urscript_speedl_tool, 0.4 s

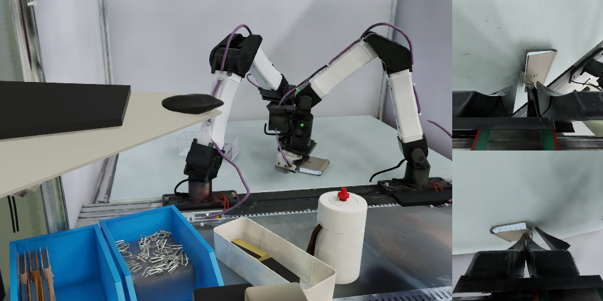R 238 503 1265, 3 95 32, -87 -14 48, 0. L 238 502 1295, 49 87 -3, 83 -48 -28, 42. Camera 534, 0 35 94, 100 0 0

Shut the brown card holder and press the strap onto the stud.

speedl(in_tool([0.000, 0.000, 0.000, 0.00, 0.00, 0.00]), a=5) # right
rq_move(255) # right
speedl(in_tool([0.001, 0.001, 0.000, 0.00, -0.01, -0.01]), a=5) # left
rq_move(127) # left
